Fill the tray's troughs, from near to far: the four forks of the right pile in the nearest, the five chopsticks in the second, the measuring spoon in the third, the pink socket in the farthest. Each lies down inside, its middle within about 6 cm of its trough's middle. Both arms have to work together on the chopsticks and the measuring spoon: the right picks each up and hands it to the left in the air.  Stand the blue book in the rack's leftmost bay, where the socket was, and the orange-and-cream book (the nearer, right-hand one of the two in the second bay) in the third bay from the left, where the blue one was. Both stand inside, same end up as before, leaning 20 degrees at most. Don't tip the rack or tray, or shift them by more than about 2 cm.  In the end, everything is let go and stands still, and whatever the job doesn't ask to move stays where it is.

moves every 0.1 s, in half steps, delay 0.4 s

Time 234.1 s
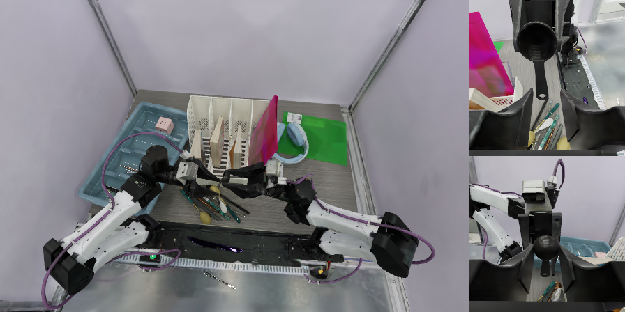C559 R496655328409460512517491598037 L495673328599509486486507401040

L509494511501494496500
L505496513501494496500
L503496511503494497500
L502496510501494499500
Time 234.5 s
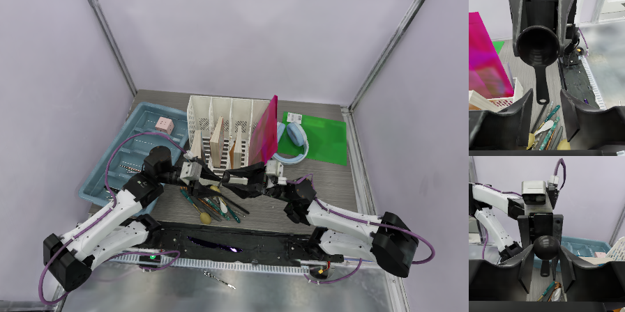C559 R496655328409460512517491598037 L497673327599508487486507401040

L502496510501494499461
L502496507500496497461
L502496504500498497473
L500496500500500497484
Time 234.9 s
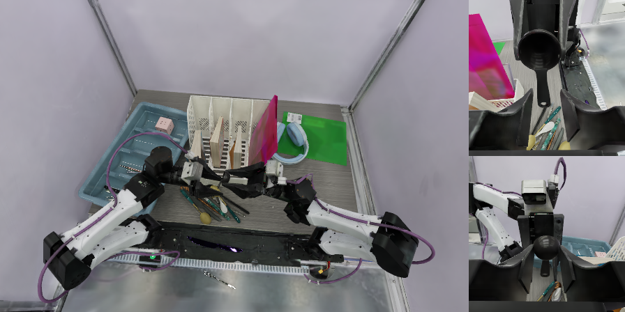C559 R496655328409460512517491598037 L497673328599508488487508401040

L500496500501500499484
L500496500501500499484
hold
hold
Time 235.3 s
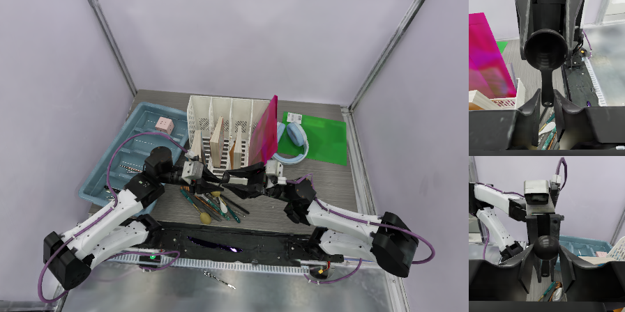C559 R496656328409460512517492598037 L497673329599508490489507401017

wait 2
R500500503501502499517
R501500501501502499517
R501500501500502500515
hold
R501498496 L499504499
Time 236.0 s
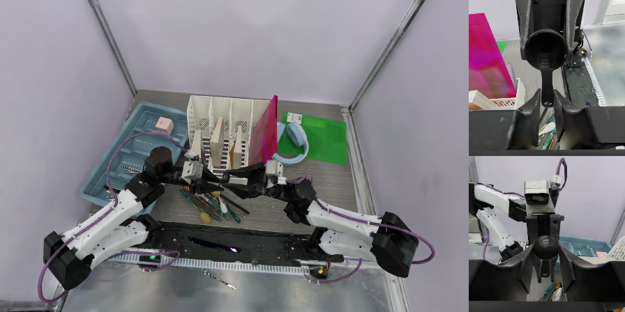C559 R496655328409460512517491598038 L497673329599507490490507401017

R501498496 L499504499
R501500496 L499504499
R501500496 L500504497
R500500494 L500504497
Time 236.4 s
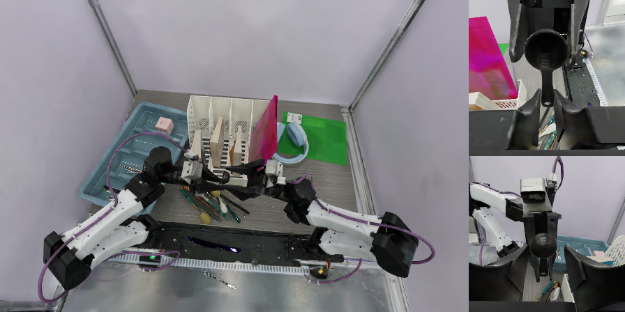C559 R496655329409460514519491598053 L498672329599507490490509401017

R521504492 L477502516502496504490
R541508489 L453498539503488508490
R545510487 L451496542503488508490
R543522488 L460486555509486511490
R534534490495494493500 L475478559513486512490
R530546495491494489500 L482478573515484516490
R518542495491494489500 L476484584515478519490
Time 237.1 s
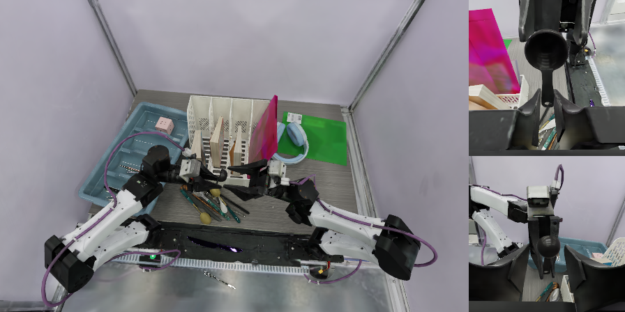C559 R500653328411457514520489597053 L493674335599510498497507400017

R508534494491494492500 L471494590514474524490
R498532496491494492500 L465498591514472526490
R494536500491496492500 L458496589515474528490
R496536502491496492500 L453498592515476531490
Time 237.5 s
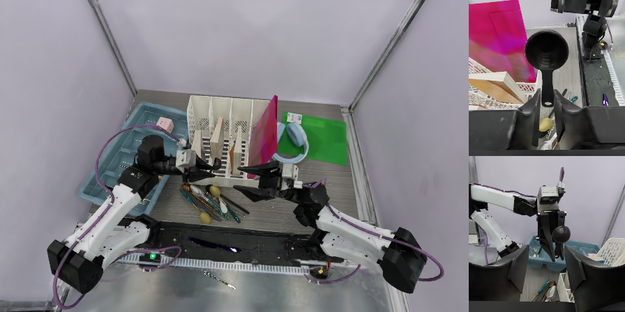C559 R506653327411457513520488597053 L490672344599516505503512401017

R496536502491496492500 L450504590514476532490
R497530503493498493500 L440510583511480535490
R497518503494498495500 L434512575510482536490
R499508501 L426514571509486538490
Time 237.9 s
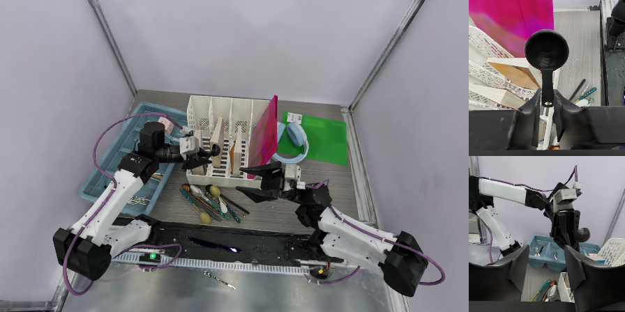C559 R506653326411457512519488597053 L485672357594527519515517403017

L423518565506488538490
L420522560503492541490
L417524557502494542490
L417526554502496542490
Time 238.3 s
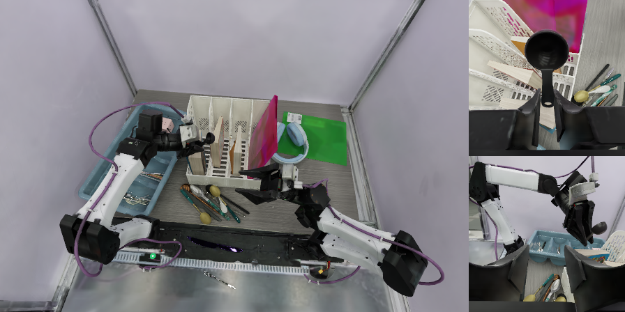C559 R506657326409460512517491598053 L476675370586541530521523405017

L416530550499498543490
L415532547497498541490
L439520531498500531490
L437522529498500531490
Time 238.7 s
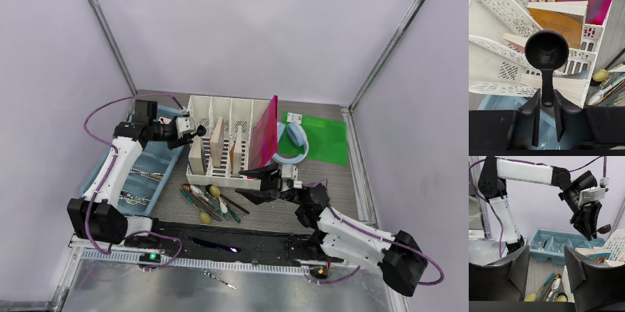C559 R506657326409461512517491598053 L465679380576556534522527406017

L433524531497502533490
L421526544497500535490
L436522536498500528490
L436528528494502530490
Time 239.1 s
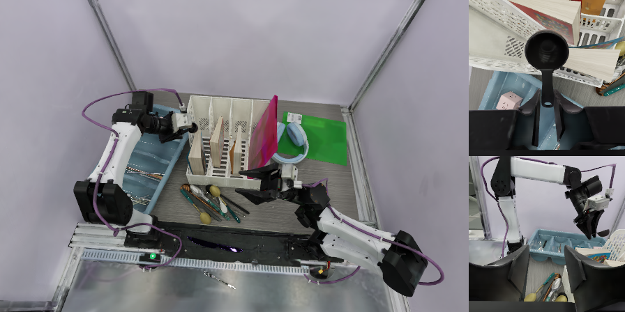C559 R506657326409461512517491598053 L456684386565568533518528406017

L435526527493504531490
L422530537493504534490
L411540535487508537490
L406546522484510537490
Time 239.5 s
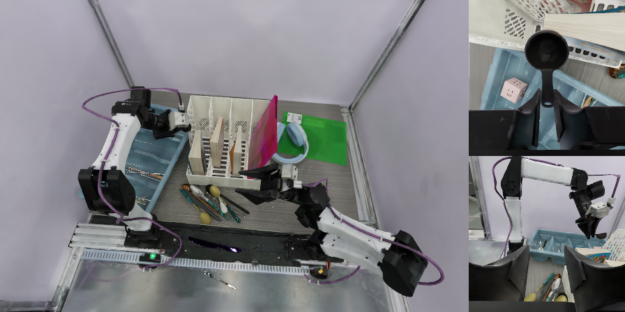C559 R506657326409461512517491598053 L447689391555577532515528405017

L410542515483514536490
L408542508482516535490
L408540502477520533490
L414538499477520531490
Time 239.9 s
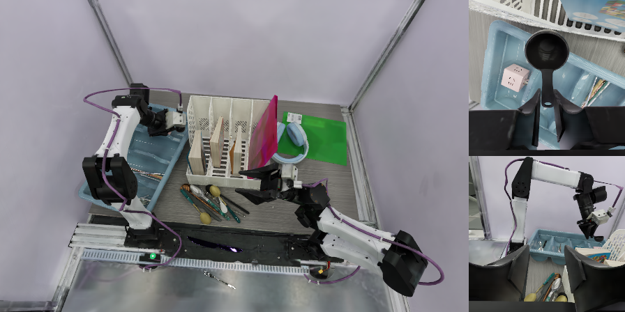C559 R506657326409461512517491598053 L436696397542587527508526404017

L415544495474522528490
L417550489471524525490
L420548489473524524490
L435560497475522518490
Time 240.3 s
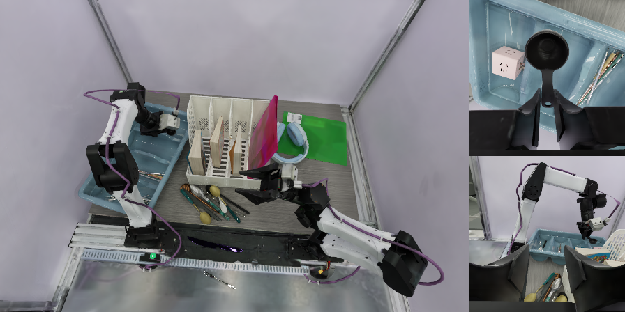C559 R506657326409461512517491598053 L424703400530594517499518402017

L449568502481522515490
L461576510483520512490
L471558511489516509490
L476560511492512506490
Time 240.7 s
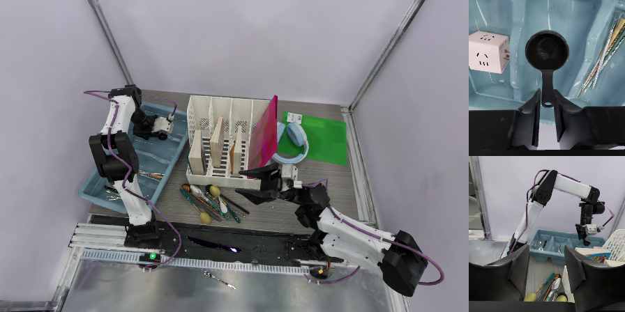C559 R506657326409461512517491598053 L413712401521598504489506401017

L483556509496508504490
L487558505496506502490
L490562499494504500490
L491554495492504500490
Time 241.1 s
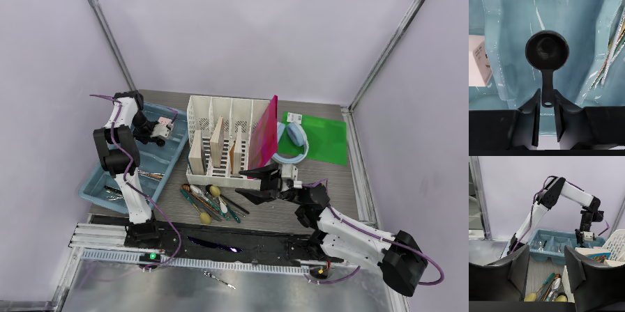C559 R506657326409461512517491598053 L410723402516599496481500402017

L491548492492504500490
L493540490493504502490
L492538485492502500490
L494536483492502500490
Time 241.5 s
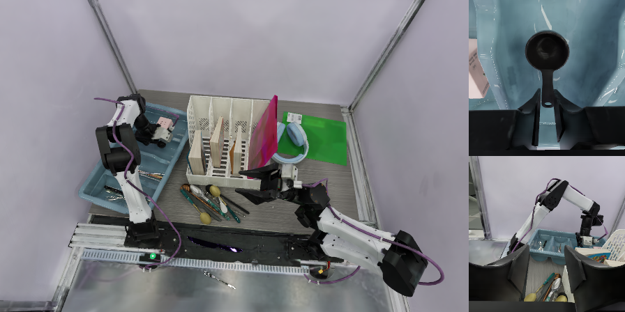C559 R506657326409461512517491598053 L410729405516599497479501402017

L494534483492502500490
L494536483490502499490
L495536482490502499490
L495530482490502499514
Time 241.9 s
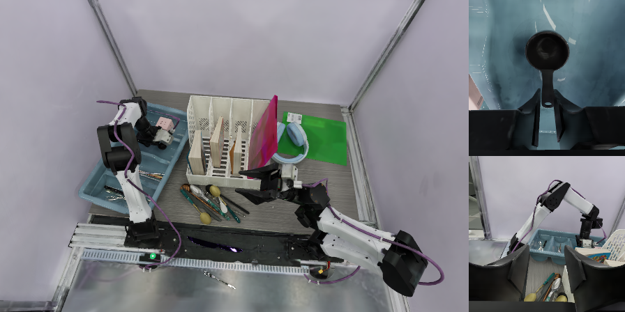C559 R506657326409461512517491598053 L409733405515599498478501402017

L494524480490502499514
L495518482490502499513
L495516482490502499500
L494516480490502499500
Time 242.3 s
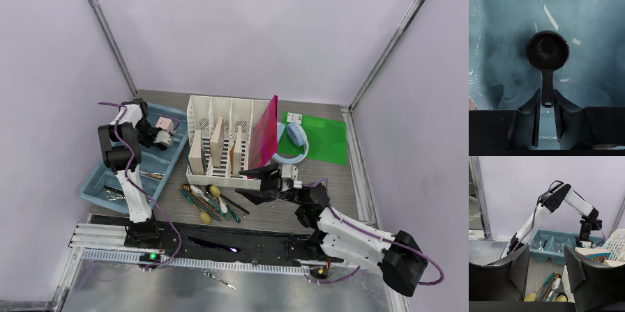C559 R506657326409461512517491598053 L409736406515599498478502402017

L495516479490502499500
L495514482490502499500
L497510483493500499500
L498504487
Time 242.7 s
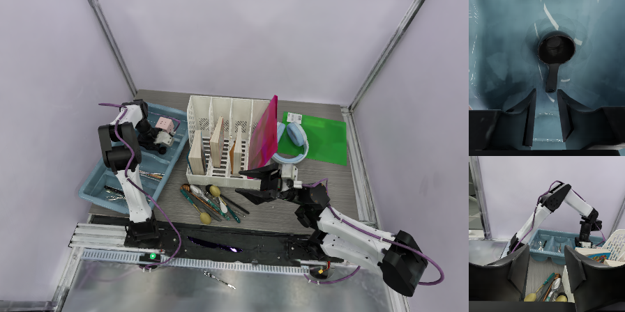C559 R506657326409461512517491598053 L409736406515599498478502403030

L501500490
L501498493
L500496497
hold
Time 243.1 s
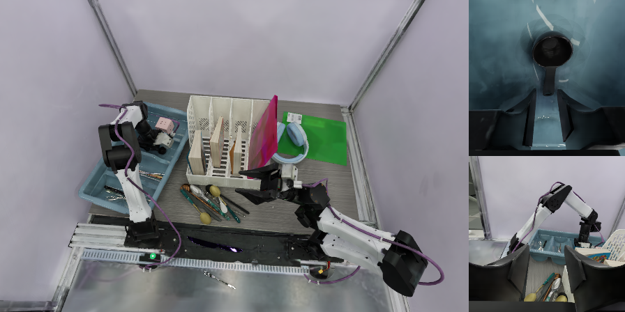C559 R506657326409461512517491598053 L409738404515599496477499403030

L500496500
L499496501
L500496503
L500496503
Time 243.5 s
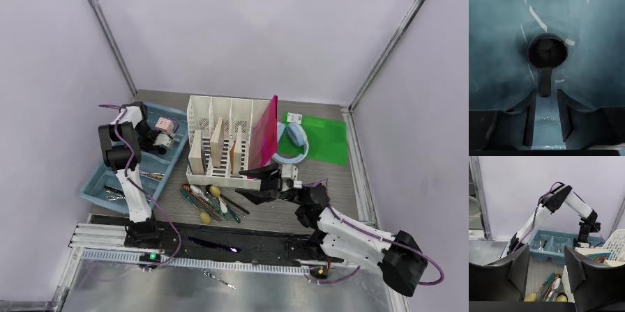C559 R506657326409461512517491598053 L409738403516599494477498403030

L500496503
L500496503
L500496503
L500496503
L500466503501496501500
L500436503501492501500
L498396496501486501500
L498360493504480501500
L496342472507476501500
L497336448504472501500
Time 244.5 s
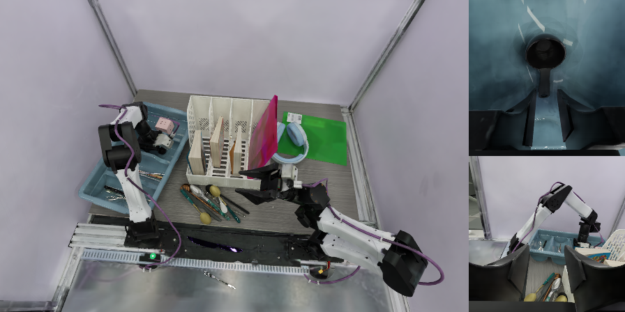C559 R506657326409461512517491598053 L409738402516598492477496403030

L496344425503472500500
L497352418501472499500
L501396441501478499500
L503434465501486499500
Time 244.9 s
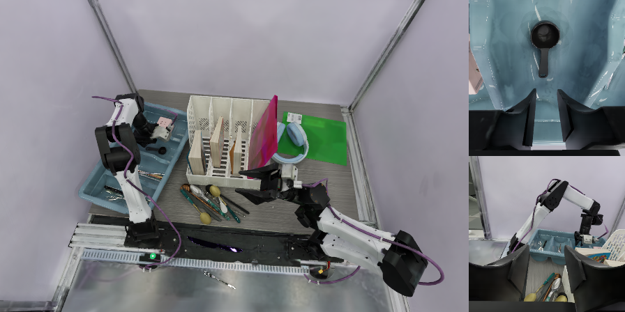C559 R506657326409461512517491598053 L408720401515599495485497401030

L505466488501490499500
L504482501501494499500
L503484506504494498500
L502484510506496500500
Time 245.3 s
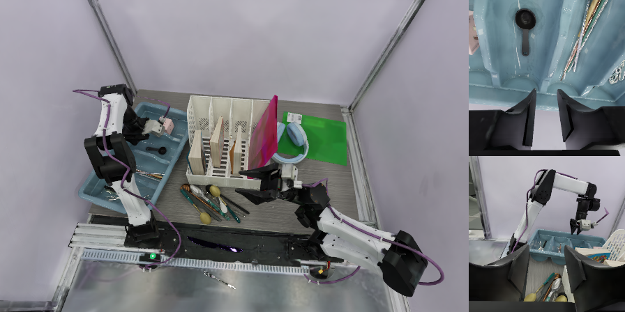C559 R506657326409461512517491598053 L407704391515599497495497400030

L502488510506496500500
L502492507
L504496504
L503498503
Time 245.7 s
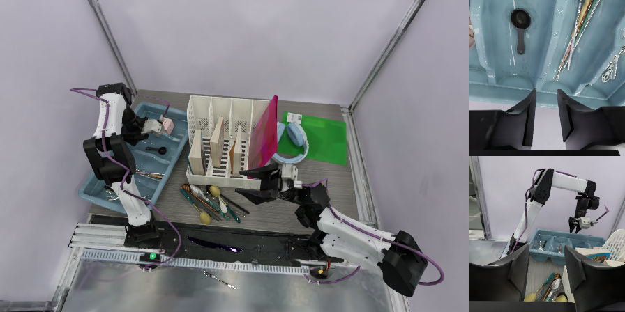C559 R506657326409461512517491598053 L407703390516599496497496400030

L503498503
L503498503
L503498503
L503498503
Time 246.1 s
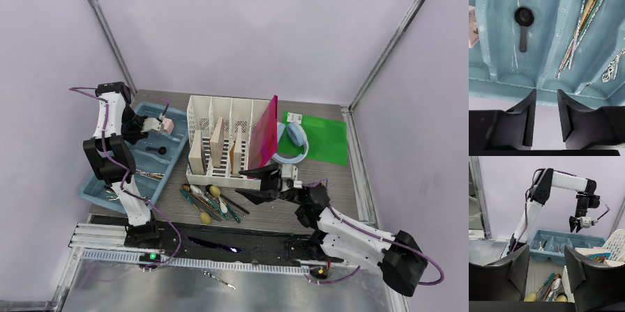C559 R506657326409461512517491598053 L407702390515599497498497400030

L503498503
hold
hold
hold
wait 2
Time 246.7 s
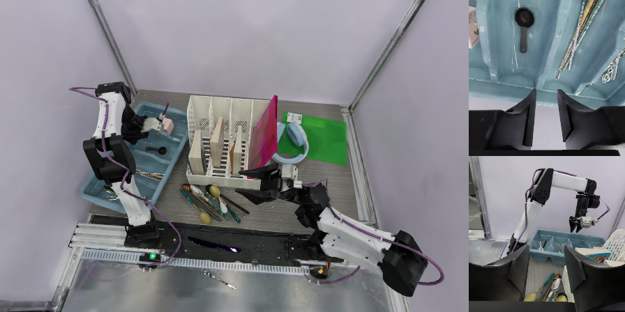C559 R506657326409461512517491598053 L407702390516599497498498400030

hold
hold
hold
hold
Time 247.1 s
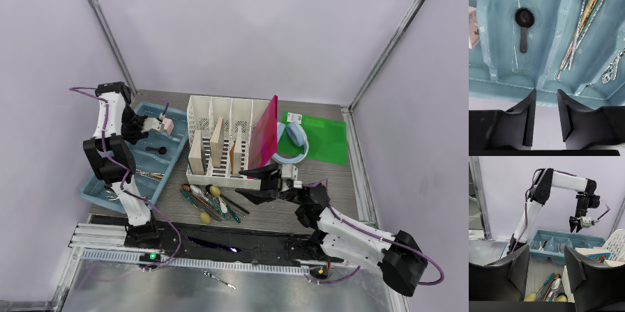C559 R506657326409461512517491598053 L407702390516599497498498400030

hold
hold
hold
